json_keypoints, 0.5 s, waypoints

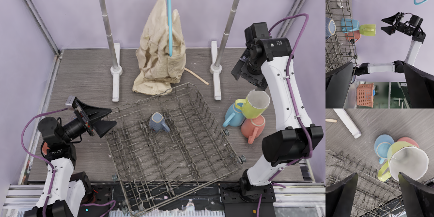R 338 -300 271, 39 -25 -89, -60 -80 -3, 71. L 219 192 241, 61 -79 0, 1 1 100, 88. Camera -167 -4 977, 49 1 -87, -1 -100 -2
{"right": {"points": [291.2, -269.8, 377.9, 364.9, -263.4, 273.0, 310.6, -336.5, 269.9]}, "left": {"points": [145.9, 286.8, 241.5, 219.9, 192.2, 295.5, 218.5, 191.4, 187.2]}}

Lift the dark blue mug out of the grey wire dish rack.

{"right": {"points": [236.6, -174.5, 329.8, 285.8, -126.2, 221.0, 295.3, -219.0, 224.2]}, "left": {"points": [144.2, 285.7, 242.9, 219.2, 191.8, 296.9, 217.5, 191.0, 187.9]}}
